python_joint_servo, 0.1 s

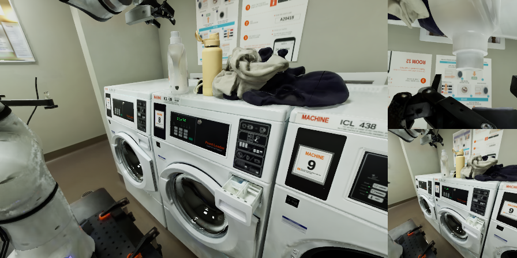R joints -6 -15 23 -109 -5 156 9, 637 208 325, 87 16 -48, -20 98 -4, 81. Camera 48 -458 161, 68 62 -39, 66 -75 -5
arm.servo_j([-0.107, -0.268, 0.394, -1.910, -0.088, 2.728, 0.153])
arm.gripper.move(0.081)

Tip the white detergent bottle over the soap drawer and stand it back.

arm.servo_j([-0.108, -0.258, 0.396, -1.899, -0.091, 2.729, 0.154])
